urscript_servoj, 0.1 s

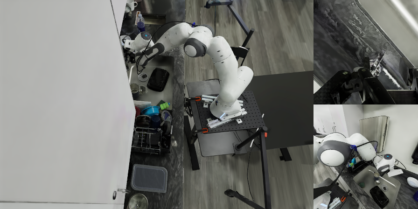R joints -47 46 10 -96 3 170 -80, 632 -483 237, 45 -21 -87, -45 78 -43, 45. Camera 524 559 1489, -5 -44 -89, -99 12 0
servoj([-0.8239, 0.8077, 0.1830, -1.6678, 0.0553, 2.9671, -1.4015])
rq_move(124)

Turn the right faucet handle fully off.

servoj([-0.8354, 0.8429, 0.1852, -1.5999, 0.0534, 2.9307, -1.4163])
rq_move(126)
